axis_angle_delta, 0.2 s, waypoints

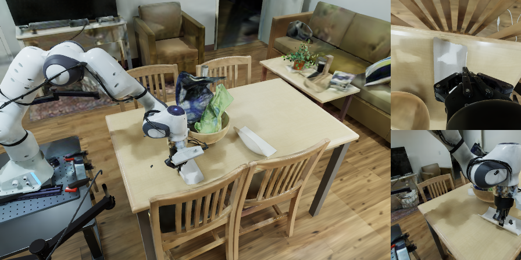R 594 -213 47, 1 2 -100, -100 -6 -1, 2. Camera 267 -1071 1010, 34 71 -62, 90 -43 0

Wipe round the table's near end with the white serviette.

position: -0.1 7.4 -0.9; rotation: -0.74 0.47 -0.49 1.2; gripper: 0.0
